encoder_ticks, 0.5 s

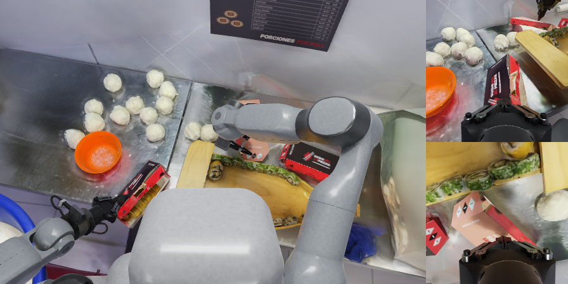R joints 48 71 -111 92 3 -14 -51, 568 -141 94, 36 -20 -91, 48 88 0, 0. L joints 150 -12 -74 -128 -54 7 -2, 332 238 108, 62 -46 -64, -60 -80 -1, 0. Camera -22 -46 1253, 43 1 -90, 0 -100 -1
2593,2856,782,3098,2079,1891,1473,0,3759,1916,1208,586,1430,2129,2026,0

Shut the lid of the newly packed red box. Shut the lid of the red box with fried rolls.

2560,2859,799,3083,2063,1879,1467,0,3775,1960,1254,589,1437,2086,1969,0
